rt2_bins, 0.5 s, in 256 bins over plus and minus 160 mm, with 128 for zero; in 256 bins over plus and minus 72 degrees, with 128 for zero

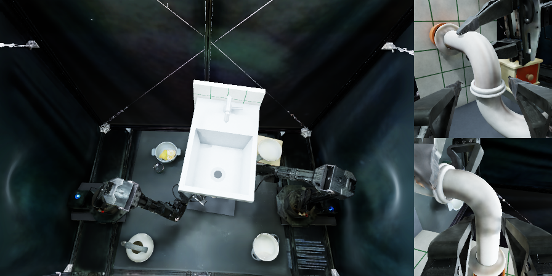R 139 -13 217, 12 95 -28, 1 28 96, 29. L 98 -5 170, 77 -62 17, -63 -78 1, 59. Camera -219 2 1236, 44 -1 -90, 2 -100 2

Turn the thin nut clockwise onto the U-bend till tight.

0 128 128 128 128 128 128 255 128 128 127 128 128 128 18
